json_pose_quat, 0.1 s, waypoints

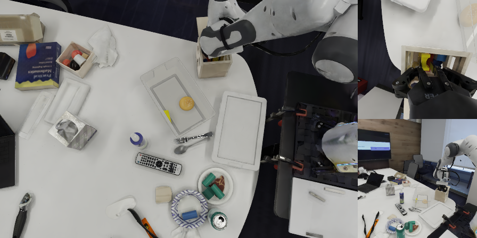R 511 -334 92, -11 5 -99, 93 37 -9, 32. Camera 569 233 992, 5 -26 -96, -98 -20 0
{"arm": {"position": [0.511, -0.334, 0.092], "rotation": [0.062, -0.562, -0.825, 0.012], "gripper": 0.032}}

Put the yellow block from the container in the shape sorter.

{"arm": {"position": [0.511, -0.334, 0.107], "rotation": [0.060, -0.564, -0.823, 0.011]}}
